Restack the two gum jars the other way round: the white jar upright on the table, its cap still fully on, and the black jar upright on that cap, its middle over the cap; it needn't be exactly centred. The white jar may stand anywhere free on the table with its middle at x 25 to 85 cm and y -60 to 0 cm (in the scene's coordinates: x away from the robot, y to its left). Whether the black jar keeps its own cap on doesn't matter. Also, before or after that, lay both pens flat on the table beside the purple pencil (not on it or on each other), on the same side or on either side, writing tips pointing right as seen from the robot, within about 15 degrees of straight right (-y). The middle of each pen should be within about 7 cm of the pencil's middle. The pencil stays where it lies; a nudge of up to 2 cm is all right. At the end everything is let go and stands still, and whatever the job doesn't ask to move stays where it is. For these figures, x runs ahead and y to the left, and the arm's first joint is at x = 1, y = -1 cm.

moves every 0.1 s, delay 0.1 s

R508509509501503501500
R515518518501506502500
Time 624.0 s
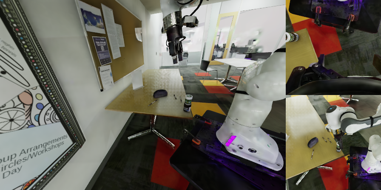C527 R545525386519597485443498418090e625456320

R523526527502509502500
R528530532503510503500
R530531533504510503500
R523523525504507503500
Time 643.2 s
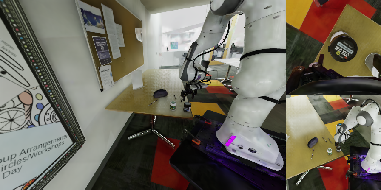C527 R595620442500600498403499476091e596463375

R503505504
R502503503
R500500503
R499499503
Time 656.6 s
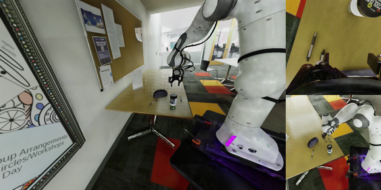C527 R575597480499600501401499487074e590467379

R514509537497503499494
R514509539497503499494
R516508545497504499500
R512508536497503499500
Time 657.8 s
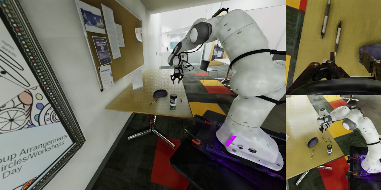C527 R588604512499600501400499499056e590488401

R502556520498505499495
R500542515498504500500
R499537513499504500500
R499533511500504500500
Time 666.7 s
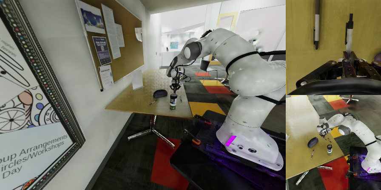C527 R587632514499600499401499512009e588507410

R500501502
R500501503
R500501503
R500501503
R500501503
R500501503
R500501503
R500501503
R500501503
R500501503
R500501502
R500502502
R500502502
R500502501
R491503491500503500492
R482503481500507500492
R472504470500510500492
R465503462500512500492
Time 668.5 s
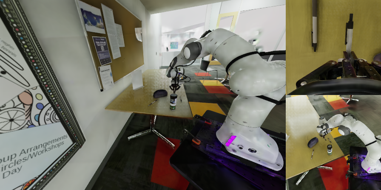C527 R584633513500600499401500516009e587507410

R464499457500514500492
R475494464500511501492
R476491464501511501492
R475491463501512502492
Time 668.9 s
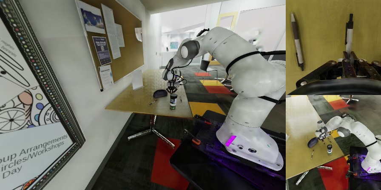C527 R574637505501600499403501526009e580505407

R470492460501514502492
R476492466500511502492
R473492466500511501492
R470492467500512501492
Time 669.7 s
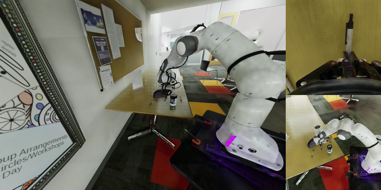C527 R555637491501600499411501546009e570500399

R462493478500514502492
R471493481500511501492
R468496483500511501492
R466499486500512501492
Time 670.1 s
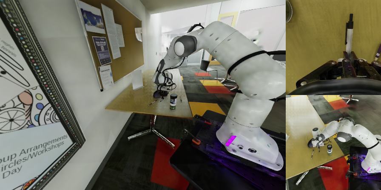C527 R545637487501600500417501555009e565499396

R463501487499513501492
R465508490499512501492
R471514493499510501492
R479517495499509501492
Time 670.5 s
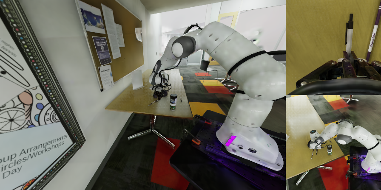C527 R534637484500600501423500564009e561501394

R485516496499507501492
R491515498499505501492
R494513499499503501492
R496512499
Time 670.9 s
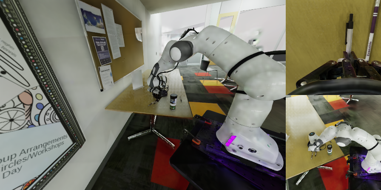C527 R530642483500600501427500568009e558505394

R496511499
R496509499
R496509499
R497509499
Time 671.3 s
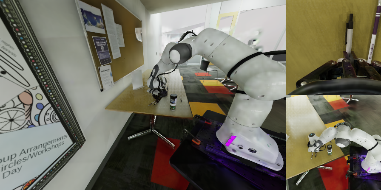C527 R530645483501600500427501568009e557507394

R497507499
R497505499
R497503499
R497501499
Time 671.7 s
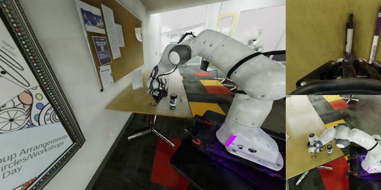C527 R530647483501600500427501568009e557509395

R497501499
R497501499
R498501500
hold
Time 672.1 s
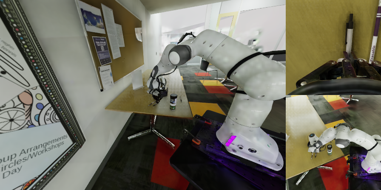C527 R529647483500600500428500570009e557509395

hold
hold
R499500500500499500522
R499500499500499500522
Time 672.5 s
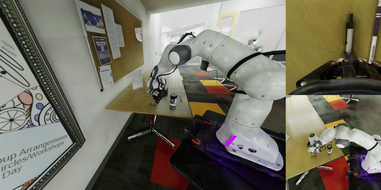C527 R529647483500600500429500570009e557509395

R499500499500500500521
R499500499500500500512
hold
hold
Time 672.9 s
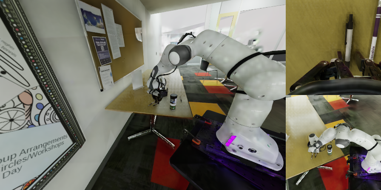C527 R529647483500600500428500570031e557509395

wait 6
R502486500500499500500
R502472500
R519458503500494500500
R537448505499489499500
R551453502498488499505
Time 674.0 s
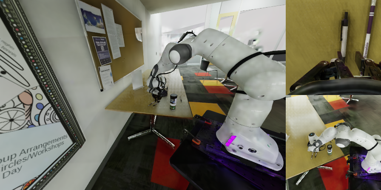C527 R529642486499600502426498567031e558506395

R558461498497488499505
R559470494496489499500
R557477493496489498500
R555481493496488498500
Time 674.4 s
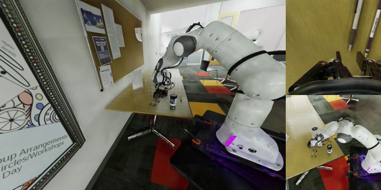C527 R544633490498600503419497559036e564499395

R553483494497488499500
R552484495497488499504
R552485497497489499500
R551485497498489500500
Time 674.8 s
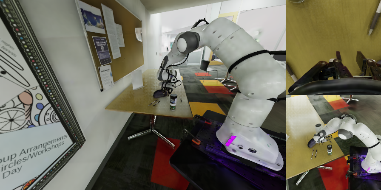C527 R559630492499600501414499550038e571495397

R550486498498489500500
R549487498498488500500
R549487498498488500500
R548489499498488500505
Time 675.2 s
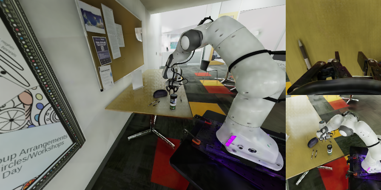C527 R574629495500600501409499541040e577493399

R548491499498489500505
R546492499498489500505
R532493496498492500500
R527495496498492500500
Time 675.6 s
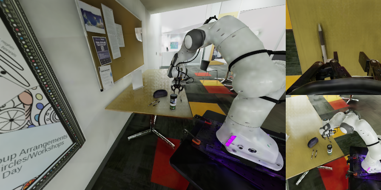C527 R589628497500600501405500532045e584493402

R522496497499493500500
R521497498499493500500
R521498499499494500500
R518498499499495500500
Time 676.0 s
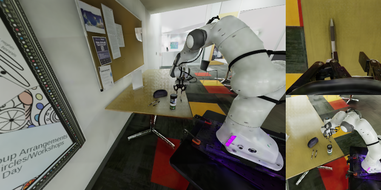C527 R595629498500600500404500527045e587493403

R514501499499496500500
R511503500499496500500
R509505500499496500500
R509506501500496499500
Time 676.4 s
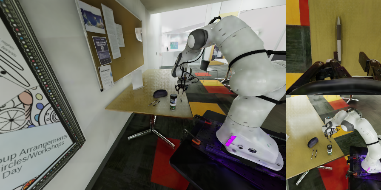C527 R598630497499600500403499524045e589493404

R509508502500497499500
R509508502500497499500
R508506502
R507504503
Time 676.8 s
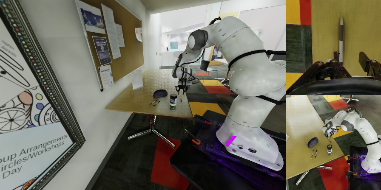C527 R600632497499600499403499522045e590494404

R506501503
R505500503
R504500503
R504500502
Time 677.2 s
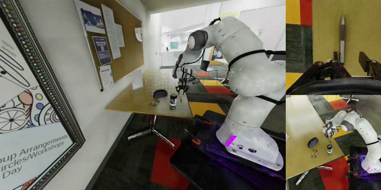C527 R600632497499600500402499522045e591494405

R504500502
R503501501
R502501500
hold
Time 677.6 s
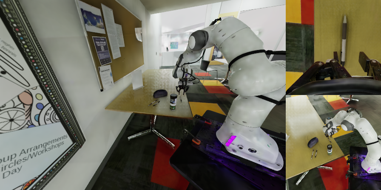C527 R601632498499600500402499521045e592494405

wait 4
R499510495
R498522490500499500500
R498532489
R499538490
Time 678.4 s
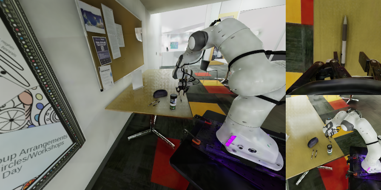C527 R601635497499600499402500520045e592496406

R501533492
R501526496
R501516500
R500510502
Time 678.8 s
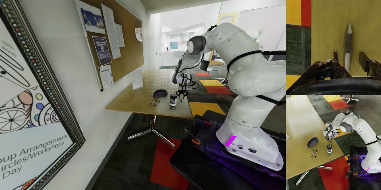C527 R601645494501600499402501520045e591501408

R499504503501500501487
R499502502501500501487
R498501502500500501490
hold
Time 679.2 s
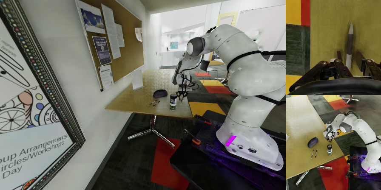C527 R601647495501600499402501519032e591503409

hold
hold
hold
hold
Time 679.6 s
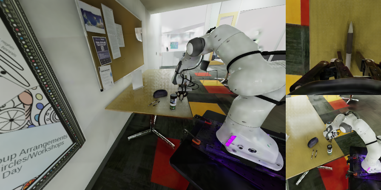C527 R601647495501600499402501519032e591503409

hold
hold
R500500499500500500469
R500500499500500500469
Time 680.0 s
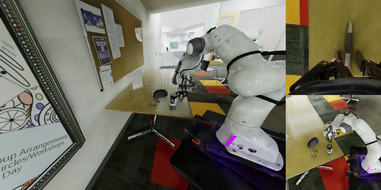C527 R601647495500600499402500519031e591503409

R500500498500500500471
R501497497500500500481
R501497497500500500490
R501497497500500500492
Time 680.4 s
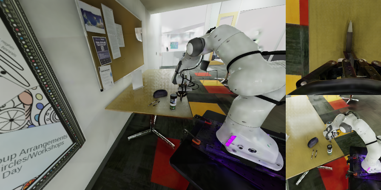C527 R601647495500600500402500519009e591503409

R501497497500500500492
R501497497500500500492
R501497497
R501497497
R501497497
R501497497
R501486497
R501476498
R499465498500496500492
R497459498499492500492
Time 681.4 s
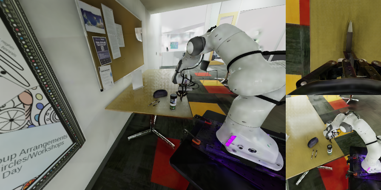C527 R601644495499600500402499519009e592501408

R492461495498484499492
R489466494498478498492
R491478493498483498492
R493488493499489498492
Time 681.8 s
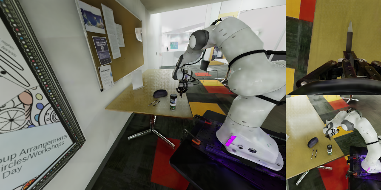C527 R599634496498600501400498505009e592494405

R497496494499494498492
R499499495499497498492
R499499497
R499498499
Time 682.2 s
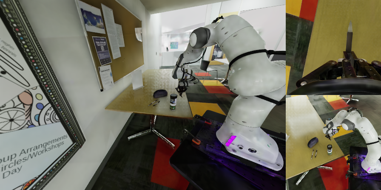C527 R598633495499600500400499499009e592492404

R499497500
R499498500
hold
hold
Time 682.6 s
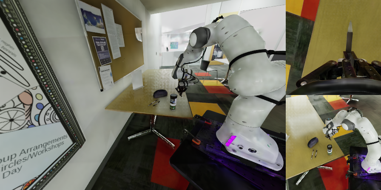C527 R598632495500600500400500497009e592492404

hold
hold
hold
hold
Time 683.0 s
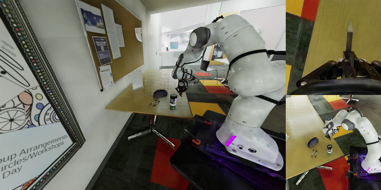C527 R598632495500600500400500498009e592492404

R490500497499492500492
R480501494499484500492
R471501492500477501492
R467501490500474501492
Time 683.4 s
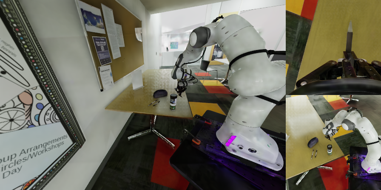C527 R594632494500600499400500491009e592492404

R468501491500472501492
R469501492501472500492
R470502493502472500492
R470502494502471501492
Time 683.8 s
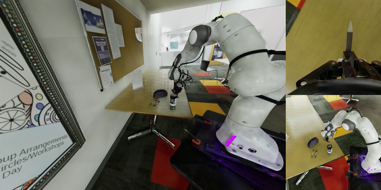C527 R583633490500600497406499465009e590491403

R469502495502471501492
R470502497502471501492
R469503498503472501492
R469503499503472501492
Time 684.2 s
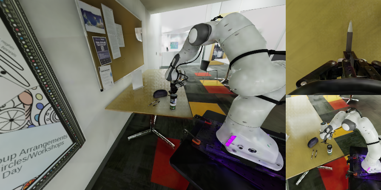C527 R573633487500600497420498440009e588490402

R468503500503471501492
R468503501503471501492
R468504503503471501492
R468504505503472501492
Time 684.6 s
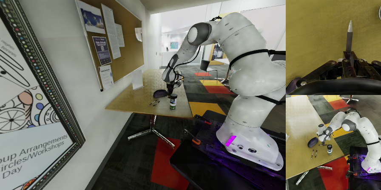C527 R562633485501600497439498420009e586490401

R467504508502472501492
R466505510502472501492
R465507511502472501492
R465510511501472501492
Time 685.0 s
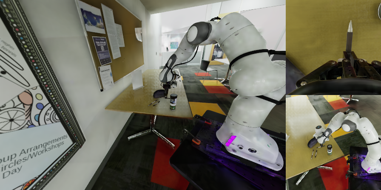C527 R552632483501600499464499407009e585491401

R465512512500471501492
R465513514500471501492
R465513517500472501492
R464513518500472501492
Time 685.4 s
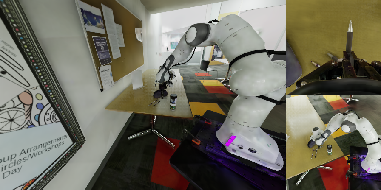C527 R542632483501600499491499400009e583493402

R464513519500472500492
R463513520500472500492
R463514521500472501492
R463514522500472501492
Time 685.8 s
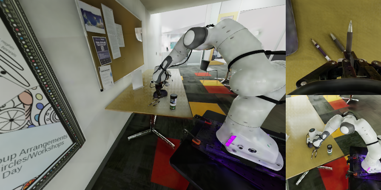C527 R531632485502600500519499402009e580497403

R463515522500472501492
R463516522500472501492
R463518522499472501492
R463521522499472501492
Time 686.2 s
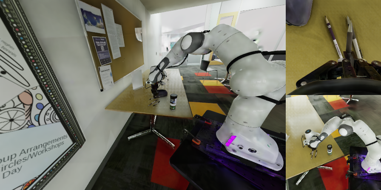C527 R521632488502600500545499411009e578503405

R467526521499474501492
R472530520500477502492
R477531518500481502492
R485530515500487502492
